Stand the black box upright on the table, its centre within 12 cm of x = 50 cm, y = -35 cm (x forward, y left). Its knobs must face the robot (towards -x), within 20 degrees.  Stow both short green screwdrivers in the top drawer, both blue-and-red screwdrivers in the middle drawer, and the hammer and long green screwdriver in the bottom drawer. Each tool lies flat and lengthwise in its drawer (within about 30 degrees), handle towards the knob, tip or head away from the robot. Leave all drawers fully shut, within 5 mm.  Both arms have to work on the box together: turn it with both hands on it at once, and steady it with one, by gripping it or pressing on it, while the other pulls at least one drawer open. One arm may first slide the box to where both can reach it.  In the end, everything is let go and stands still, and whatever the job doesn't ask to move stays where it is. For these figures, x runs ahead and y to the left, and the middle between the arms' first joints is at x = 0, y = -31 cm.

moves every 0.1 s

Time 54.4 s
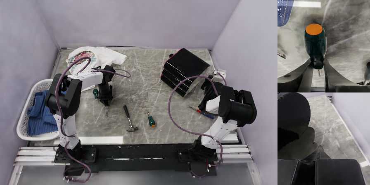C561 R609692382528510595596500472000 L456718348498600500600502504020

L501481517507499500500
L503483510508504500500
L504485503508509500500
L507487490507517500500
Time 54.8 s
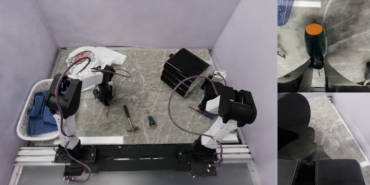C561 R609692382528510595596500472000 L456718348498600500600502504020

L509487479507524500500
L513488472508530500500
L515489470508532500500
L514490475508532499500
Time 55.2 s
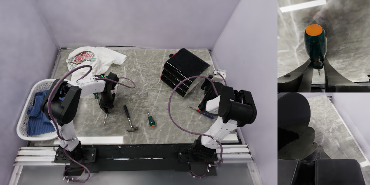C561 R609692382528510595596500472000 L459718335497600499598502479020

L513490479508532499500
L509490492508542499500
L507489501508553499500
L505489509507566500500
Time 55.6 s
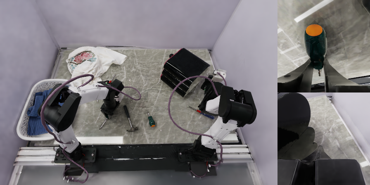C561 R609692382528510595596500472000 L461718329498600501583502444020

L504489512507574500500
L503489511506580500500
L502489511506583500500
L502489512505584500500
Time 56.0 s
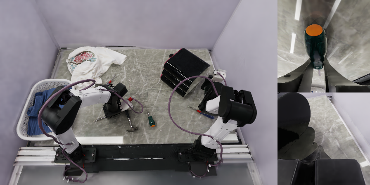C561 R609692382528510595596500472000 L461718329499600501528501404020

L504489512505585500500
L506489513505584499500
L508489512504582499500
L509489512504572499500
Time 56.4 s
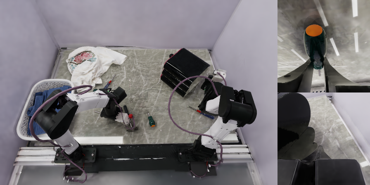C561 R609692382528510595596500472000 L461718330499600500457500410020

L510489512505562499500
L511491511505543498500
L511494510505528497500
L512495509505517496500
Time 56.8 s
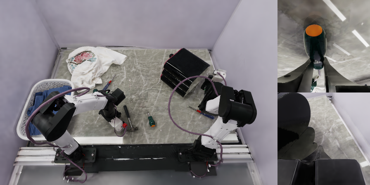C561 R609692382528510595596500472000 L461718331498600500428499431020

L511497508505511496500
L510498507505508496500
L510499507504506496500
L510498507504506496523
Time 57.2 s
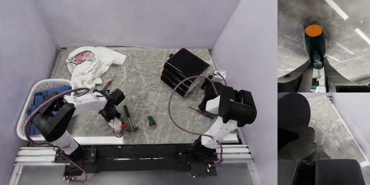C561 R609692382528510595596500472000 L461718331498600501425499434020

L510497507504505496523
L510495506504505496519
L500500500500500500500
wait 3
L501494500
L500488500
L500476500
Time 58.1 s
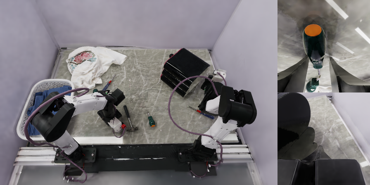C561 R609692382528510595596500472000 L461718331497600500424498435041

L500465500
L502452502
L505441506503500497500
L518441505501505495500
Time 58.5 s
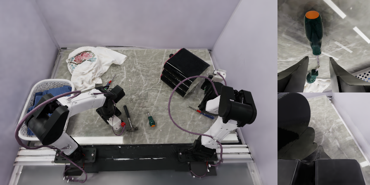C561 R609692382528510595596500472000 L461709331496600499424497435041

L529445501498511494500
L541460498495515493500
L549473495494518493500
L542486493493516494500
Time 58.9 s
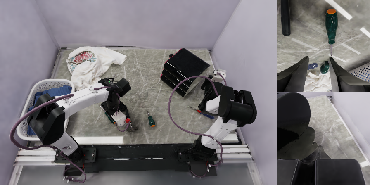C561 R609692382528510595596500472000 L472699332501600497418499443041

L540494494493515495500
L538494496495514494500
L539494499496513493500
L535493499497512493500
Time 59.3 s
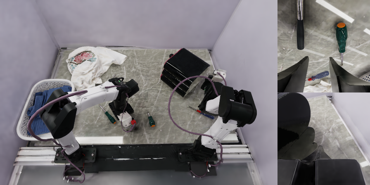C561 R609692382528510595596500472000 L481702331502599489413496451041

L529494499498510493500
L524495500499509493500
L521496499499509494500
L521496501500509494500
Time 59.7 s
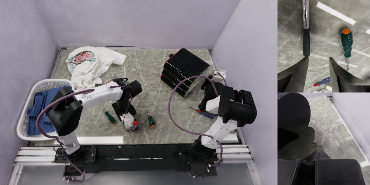C561 R609692382528510595596500472000 L484704330502599486411496455041

L522496503500508493500
L523495504501508492500
L523494504501507492500
L522493504502507492500
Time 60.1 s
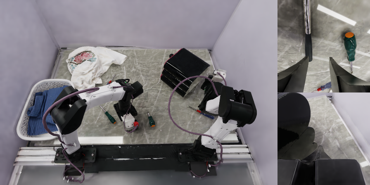C561 R609692382528510595596500472000 L486706330502599483409495459041

L520491504502506493500
L519489504503506493500
L517488505503505493500
L517488505503505493500
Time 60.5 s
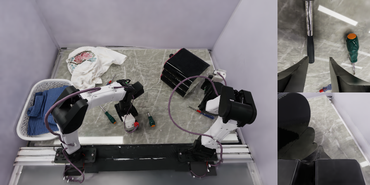C561 R609692382528510595596500472000 L487707330503598483408495461041

L516488504503504494500
L516488504503504494500
L514489503502503494500
L509492502501502496500
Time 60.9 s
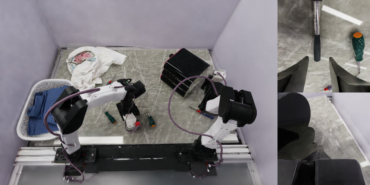C561 R609692382528510595596500472000 L490705330506599484407500463041

L504495501
L501496501
L499497500
L499497500
L499497500
L499498500
L499498500
L499498500
L499498500
L499498500
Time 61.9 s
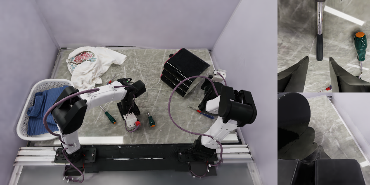C561 R609692382528510595596500472000 L491704331507598484407501464041

L499498500
hold
hold
hold
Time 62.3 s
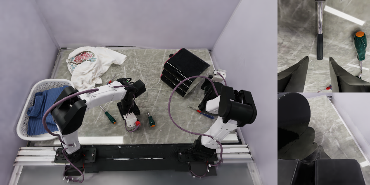C561 R609692382528510595596500472000 L491704331507598484407501464041

hold
L500512499
L501520498
L502527497500501500500
L501531495
L501530495
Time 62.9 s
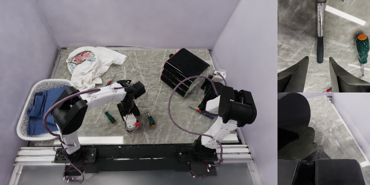C561 R609692382528510595596500472000 L492707330509599485407503464041

L501529496
L500528497
L499529496498500503500
L498529496498500503500
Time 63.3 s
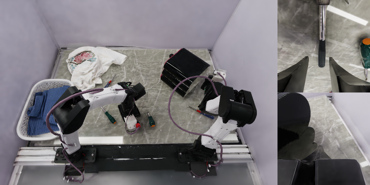C561 R609692382528510595596500472000 L493710331510599486406504465041

L497527495498500503500
L497525495498500503500
L497523495498500503500
L497522495498500503500
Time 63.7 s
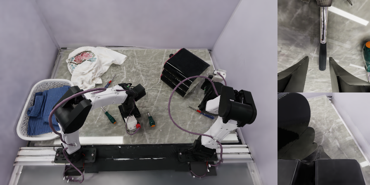C561 R609692382528510595596500472000 L493712331510599487406505465041

L496521494498500503500
L495521494498500504500
L495519494498500504500
L495518494498500504500
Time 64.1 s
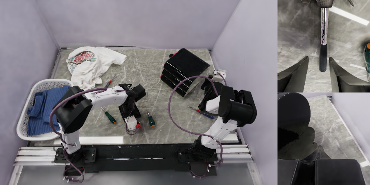C561 R609692382528510595596500472000 L493713331510599487406505465041

L494518494497500504460
L494518494497500504460
L495516495498500503470
L499515497
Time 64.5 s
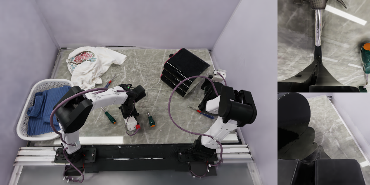C561 R609692382528510595596500472000 L492713330508599486406503465000

L499515497
L499515497
L499515497
L499515497
L498515497
L498515497
L498515497
L498515497
L499515497
L498515497
L499515497
L498515497
L498505497
L498496497
L499495497498500501540
L499494497499500501540
L500495498499500501540
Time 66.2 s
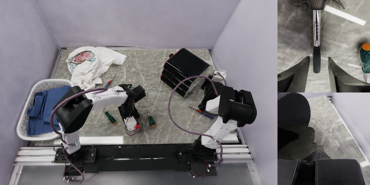C561 R609692382528510595596500472000 L491713330507599485406502465039

L501497499499500500509
L502500500499500500505
L502503500
L502506500
L502508500
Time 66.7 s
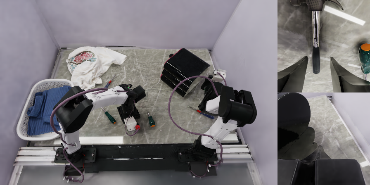C561 R609692382528510595596500472000 L491714330507599485406501465045

L502511500
L501510500
L500510499
L500509498
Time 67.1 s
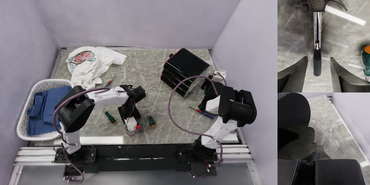C561 R609692382528510595596500472000 L492715330507599485406502465045

L500507498
L499506498
L499505498
L499505498
L499505498
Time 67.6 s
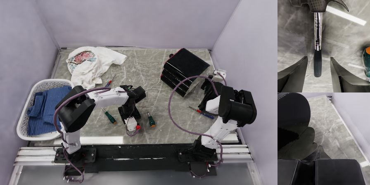C561 R610692382528510595596500472000 L492716330508599485406502465045

L499504498
L499503498
hold
hold
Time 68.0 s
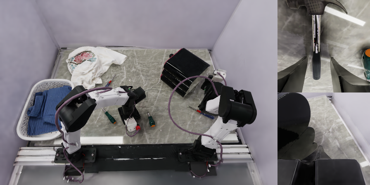C561 R610692382528510595596500472000 L492717329507599484406501465045

hold
hold
L500500500500500500460
L500500500501500500460
L500500500501500500466
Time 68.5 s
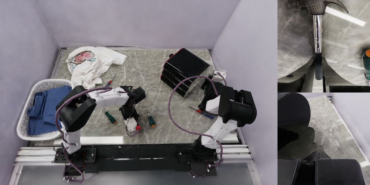C561 R610692382528510595596500472000 L492717329507598484406501465015

L500500500500500500486
L500500500500500500486
L500500500500500500486
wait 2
R491498504 L500498500
R482497508500502500500 L500495500
R479497512 L500486500
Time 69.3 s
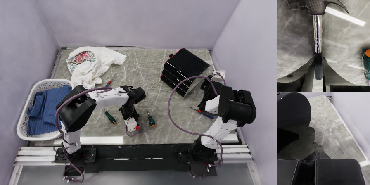C561 R608692383529510595596499471000 L492717329507598484406501465015

R479497515 L500478500
R486497522500497500500 L500463500
R489499528499493501500 L501449501
R488504530498489501500 L503440503
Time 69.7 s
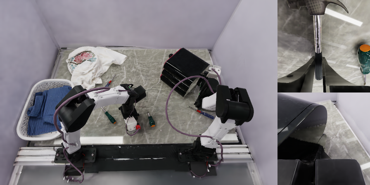C561 R603689387528508596596499472000 L491714329505598482406498465015

R480507536497482501500 L505454494503492498490
R472509538497476501500 L504473483502484499490
R466510540497472501500 L501486482500464500490
R460510539497470501500 L500492488500448500490
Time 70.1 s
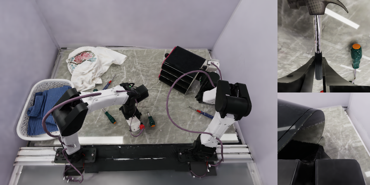C561 R601688399515507599599499485000 L492706325507599485413498451015

R456511537496469501500 L500490499501434499490
R453511534496468500500 L504487504503428497490
R450511531496467500500 L505485506504425496490
R447512528496466500500 L504485507505424497490
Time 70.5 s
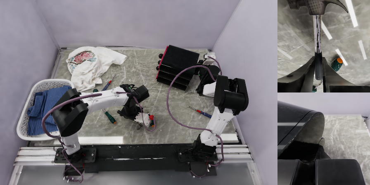C561 R594688409493506600600499507000 L491707324511599490459496409015

R441514522495472501500 L504485508506423497490
R435515517495477501500 L504486510506422497490
R429515512495482501500 L504486511507422497490
R426515510495484501500 L504486512507421497490
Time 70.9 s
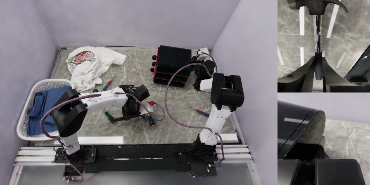C561 R582687415478506597597498522000 L490707323511599500526497403015

R428516510495486501500 L504485513508421497490
R434516510495488501500 L504485514508421497490
R439516510495491501500 L503485515508421498490
R442516509495492501500 L502485516509421498490
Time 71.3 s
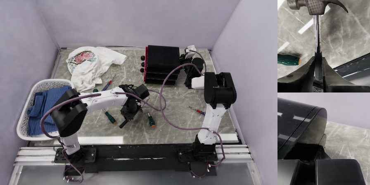C561 R566687418469506595595498531000 L490707321506600507577500436015

R443516508494493501500 L501496516508441498490
R442516508494493501500 L500506515508461498490
R446516507494494501500 L499517515508478498490
R451516505495494501500 L500524516508488499490
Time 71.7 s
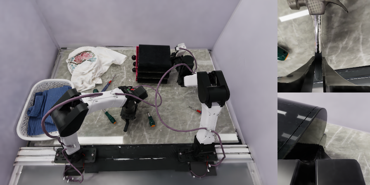C561 R551687421464506593593498536000 L489711320500600509597502477015

R461516503495495501500 L502520519508492498490
R469516502495496500500 L504517520508495498490
R477516501495496500500 L504510520508496498490
R481516500495497500500 L503506519508497499490
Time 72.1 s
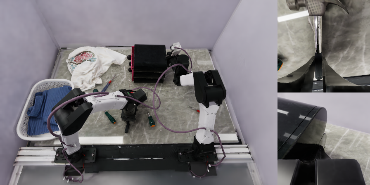C561 R546687422463507593593498537000 L490716320501599511598501479015

R498516498495497500500 L501505518507497500490
R513516496495497500500 L499504516506497501490
R518516495495496500500 L498503515505497501490
R523517483495496500500 L497502514505497501490
